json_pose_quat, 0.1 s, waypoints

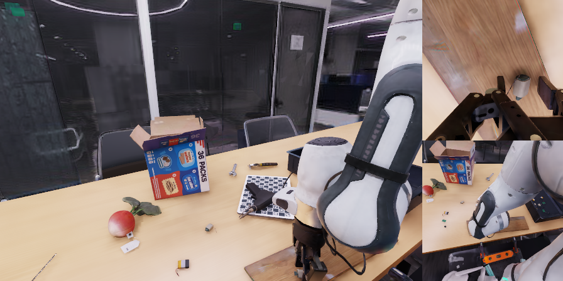R 327 105 27, 0 0 -100, -84 54 0, 45. Camera 106 480 506, 83 -46 -32, -49 -87 -2
{"arm": {"position": [0.327, 0.105, 0.027], "rotation": [0.000, 0.481, -0.876, 0.000], "gripper": 0.045}}

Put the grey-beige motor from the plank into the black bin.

{"arm": {"position": [0.327, 0.106, 0.027], "gripper": 0.000}}
